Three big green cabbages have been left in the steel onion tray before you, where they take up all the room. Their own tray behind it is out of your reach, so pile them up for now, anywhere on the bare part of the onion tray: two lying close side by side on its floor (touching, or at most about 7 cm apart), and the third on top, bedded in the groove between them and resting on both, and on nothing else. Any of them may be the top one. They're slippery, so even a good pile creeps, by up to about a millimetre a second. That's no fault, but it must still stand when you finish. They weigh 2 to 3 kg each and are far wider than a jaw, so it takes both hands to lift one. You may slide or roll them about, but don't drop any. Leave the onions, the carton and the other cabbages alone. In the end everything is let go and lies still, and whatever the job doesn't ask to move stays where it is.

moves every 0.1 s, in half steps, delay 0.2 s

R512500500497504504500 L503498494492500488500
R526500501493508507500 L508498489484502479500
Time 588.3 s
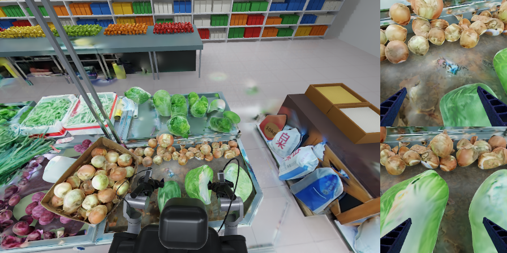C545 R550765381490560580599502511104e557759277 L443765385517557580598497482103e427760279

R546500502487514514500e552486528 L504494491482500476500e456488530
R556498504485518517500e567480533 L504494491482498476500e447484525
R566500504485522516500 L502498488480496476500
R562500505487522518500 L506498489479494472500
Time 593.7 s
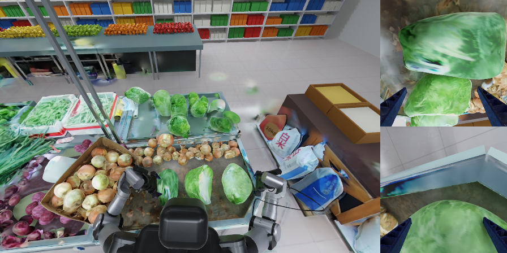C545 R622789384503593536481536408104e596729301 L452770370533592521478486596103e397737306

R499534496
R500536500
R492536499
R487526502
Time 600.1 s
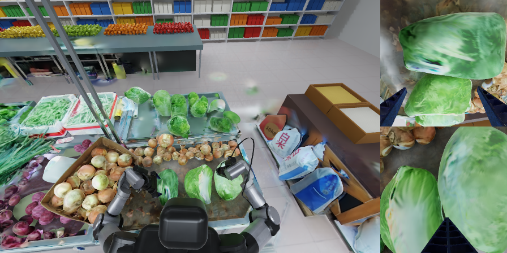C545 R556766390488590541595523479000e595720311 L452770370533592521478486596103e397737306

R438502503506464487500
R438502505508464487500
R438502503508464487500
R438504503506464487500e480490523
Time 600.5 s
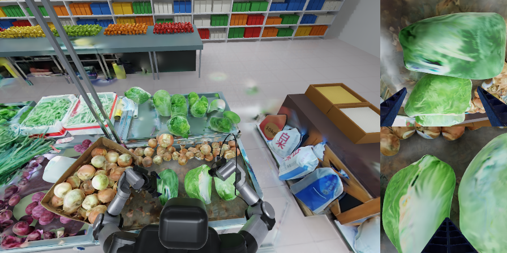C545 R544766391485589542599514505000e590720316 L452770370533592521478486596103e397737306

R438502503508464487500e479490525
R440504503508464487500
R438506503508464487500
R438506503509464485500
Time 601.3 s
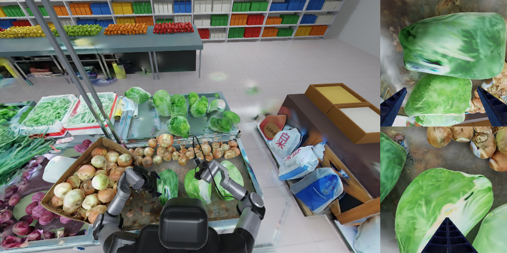C545 R519767393479587544583492555000e580718325 L452770370533592521478486596103e397737306

R436512502511466486500
R440512503509466485500
R444510504511466486500
R446512504511466486500
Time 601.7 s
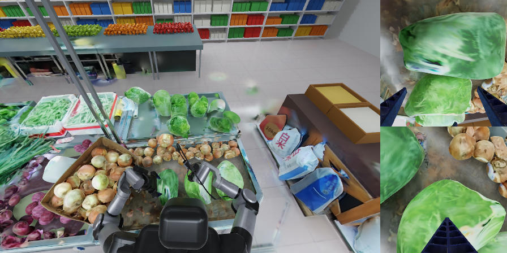C545 R506769394476586545565479573000e572718328 L452770370533592521478486596103e397737306

R447514502511468486500
R469508502508482491500e477508504
R474508499505484493500
R471510501505482493500
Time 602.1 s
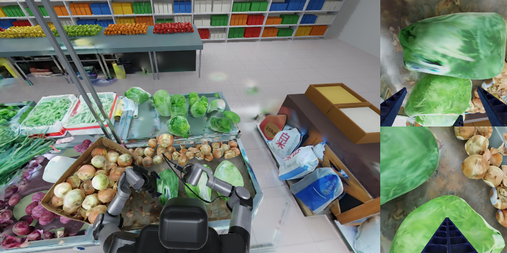C545 R495771395474585546544468584000e566718331 L452770370533592521478486596103e397737306

R469510500505484493500
R477508502503488494500
R486504499503492496500
R490504500503494496500
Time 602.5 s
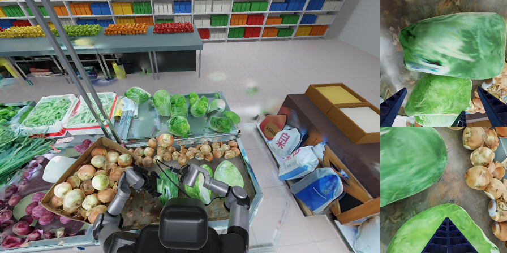C545 R490772395473584546534463587000e562718332 L452770370533592521478486596103e397737306

R486504499503492496500
R486504499503492496500
R488504500503492496500
R488504500503492496500
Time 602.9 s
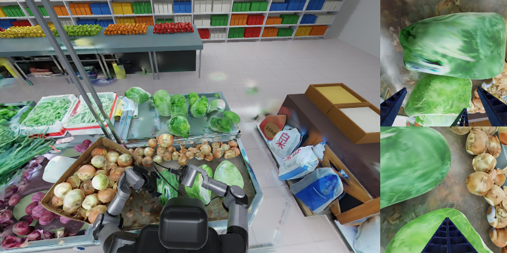C545 R487773395472584546528461588000e560718332 L452770370533592521478486596103e397737306

R488504500503494496500
R490504500
R496504499
hold
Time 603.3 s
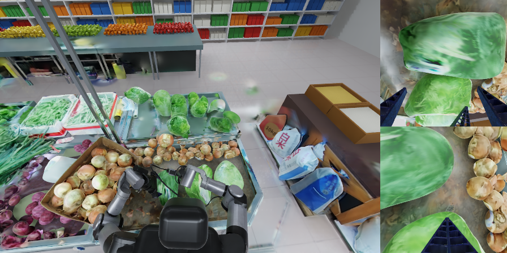C545 R485774395472584547523459588000e559718333 L452770370533592521478486596103e396737306

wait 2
R499512506500502502500 L494514501
R496524511497506506500 L486530501
R496540520495514507500 L471552501498496500500e473494473
R495546526494518509500 L465562502e471494468
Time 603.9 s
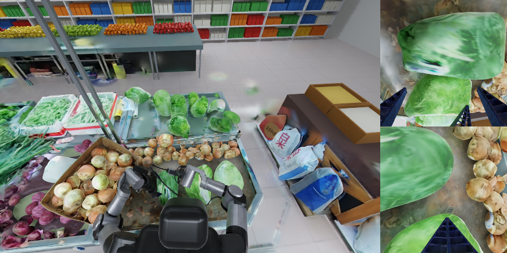C545 R484775396471583547524459588000e558719332 L451772370534592522478485596103e396737305

R496542522494518509500 L468560498496496501500
R496542520494518509500 L471560501
R494544521496518511500 L470564507
R499542518494518509500 L471562503496496499500
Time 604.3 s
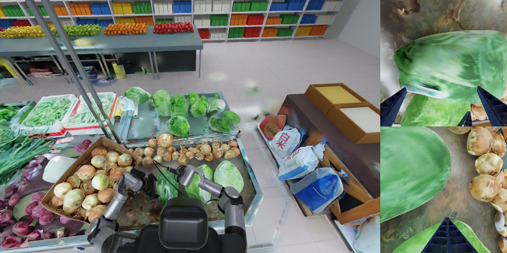C545 R483783401471583547535463586000e554722331 L445783371533592522476485596103e392737299

R501538514495510505500 L475562505
R498536512 L474566509
R501530506 L480552507
R500532502 L480550509
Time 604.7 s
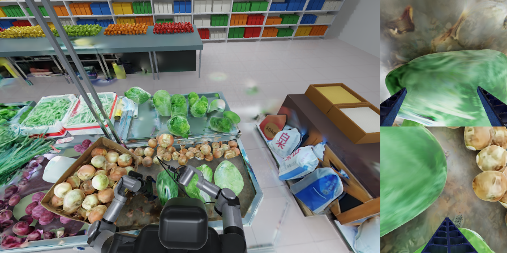C545 R482791405471583548544467584000e550725330 L440795373533592522475486596103e393739296

R501538504 L479560516
R502534502 L482550511
R502528502 L488540522
R500528500 L491542537
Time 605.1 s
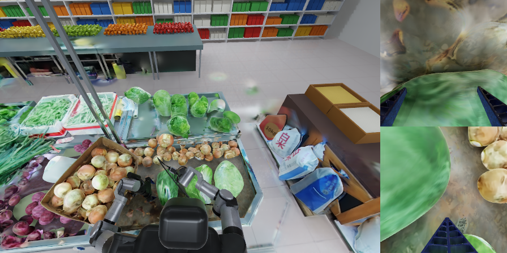C545 R482797406470583548544468584000e547727329 L435806376533592522475486596103e395741297

R502532498 L494540546
R500500500 L500500500500500500500
R500500500 L500500500
R497500504 L507494497
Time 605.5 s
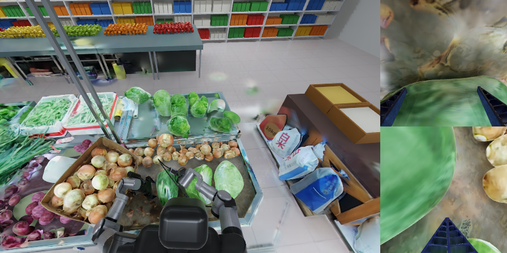C545 R482802407471583547544468584000e545728328 L434809379533592522476485596103e397741299

R500506498 L504496499
R498502498 L498502498
R498502498 L496502497
R498502498 L496502497
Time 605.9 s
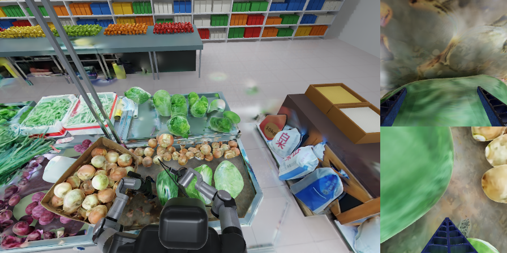C545 R482802407471583548544467584000e545728329 L435808380533592522475486596103e397741300

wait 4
R500502498 L499502504500500502500
R500504498 L499502508499500506500
R500504500 L502500513497500508500
R498504500 L504500511
R500504500 L504502511499500506500
R500506500 L504506509497500508500
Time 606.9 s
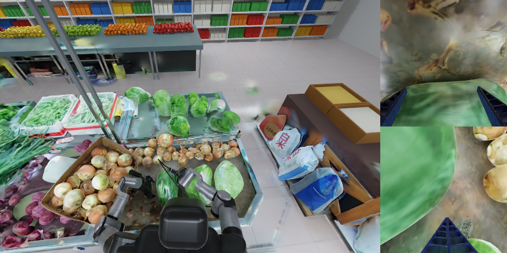C545 R482803407471583547544468584000e545728328 L434809381529593521476486596103e398740302

R502508500 L508504512497500506500
R500506500e503492505 L504504511497500506500
R500504502e503490507 L504504509
R503500505 L504506509
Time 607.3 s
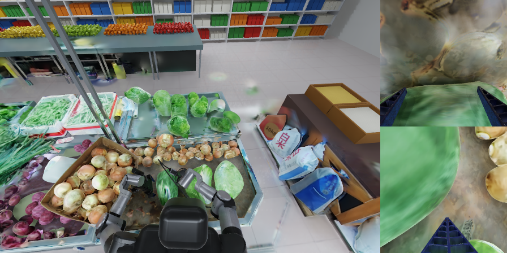C545 R482804406470583547544468584000e544728328 L434810383525595519476487596103e400740305

R502502502 L504508509
R502502502 L506508511
R500502502 L506504509
R500502500 L504506509
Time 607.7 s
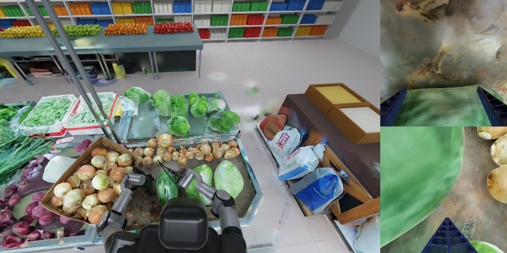C545 R482805407471583547543467584000e544727329 L433811384524595518476488596103e401739307

R500502500 L504508509
R500504500 L504508509
Re503490507 L506508509
R500504500e503488507 L507506507
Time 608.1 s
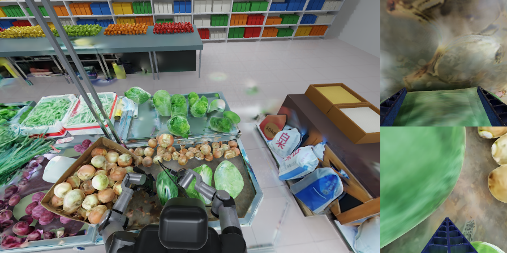C545 R482805406471583547543468584000e544727329 L433813386524595518476488596103e403739309

R503498505 L507506507
R502500502 L504508509
R502500502 L504508509
L505508507
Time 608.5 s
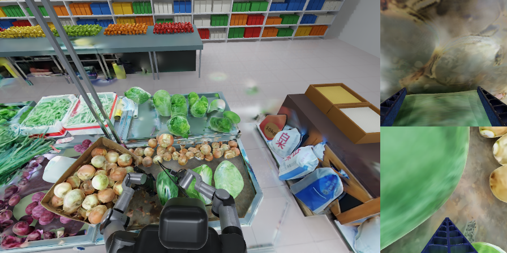C545 R482806406471583547543468584000e544726330 L434814387524595518476488596103e404739310

L507506505
L506502503
L506498503
L506498503
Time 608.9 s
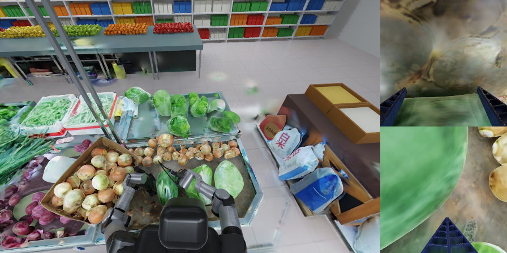C545 R482806406471583547544468584000e544726330 L434816388524595518476488596103e405739311

L506498503
L504498503
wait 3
R489502496504496503500 L506500501
R479504492505492507500 L510498502
R472508487502490509500 L514498503500502498500
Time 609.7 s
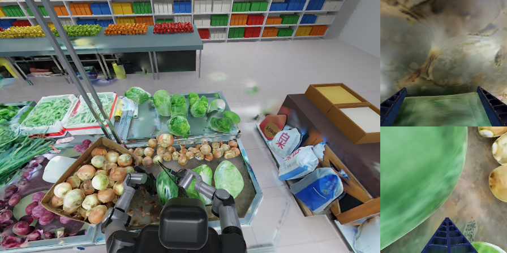C545 R482806406471583547544468584000e544726330 L434816388524595518476488596103e405739311

R472508487502488509500 L516496503
R470508486504486509500 L516496503501500496500
R463508481504486511500 L514496503
R454508475504484511500 L516496503503502496500
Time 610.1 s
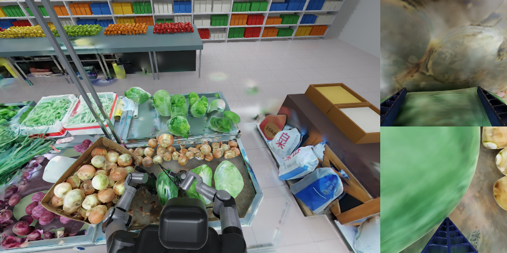C545 R477807406463579548541467585000e546728328 L437815389525595518477488596103e406739312

R445506469504482513500 L522494504
R441504467501484514500 L528490505501502494500
R438500464499484514500 L535484507501504492500
R438486464500486512500 L539472509504504491500
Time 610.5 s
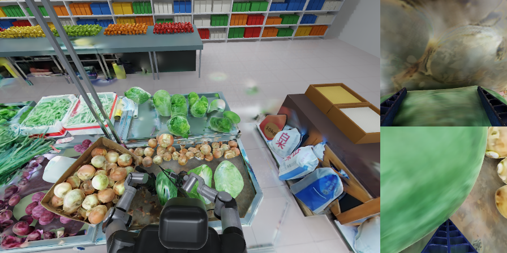C545 R476808406456575549537465586000e548730327 L437815389525595519476487596103e406739312

R437474466498490512500 L545462510506504491500
R445462465498490512500e511488508 L549454511507504485500
R453452471499492514500e523486508 L552446514510504479500
R460446476501490514500 L554442516510502477500
